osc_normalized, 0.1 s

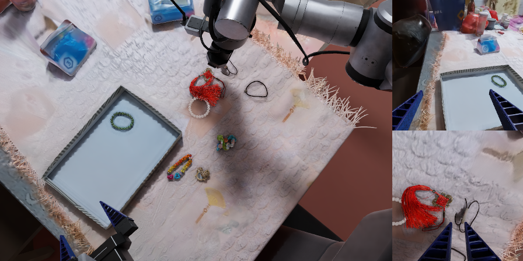R 482 -311 74, 16 1 -99, 25 -97 3, 20. L 434 212 196, 95 -16 -29, -15 -99 5, 103. Camera 284 27 861, 14 -17 -97, -76 -65 0

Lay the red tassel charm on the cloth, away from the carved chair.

[0.018, 0.055, 0.001, -0.019, -0.005, 0.235, 0.59, 0.000, 0.000, 0.000, 0.000, 0.000, 0.000, -1.00]
